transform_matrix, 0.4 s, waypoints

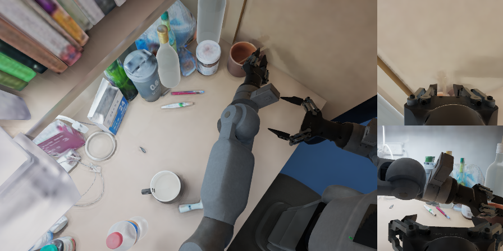R 306 -206 147, 96 16 -23, 16 -99 -1, 103. L 437 -377 117, 23 -93 -29, -83 -3 -56, 31. Camera 367 127 800, 17 -24 -96, -82 -57 -1
right matrix: 0.230 0.160 0.960 0.306 0.027 -0.987 0.158 -0.206 0.973 -0.010 -0.232 0.147; gripper: 0.103
left matrix: -0.509 -0.829 0.233 0.437 -0.375 -0.030 -0.927 -0.377 0.775 -0.559 -0.295 0.117; gripper: 0.031

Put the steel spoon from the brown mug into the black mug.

left matrix: -0.508 -0.829 0.233 0.445 -0.376 -0.031 -0.926 -0.391 0.775 -0.558 -0.296 0.106; gripper: 0.030
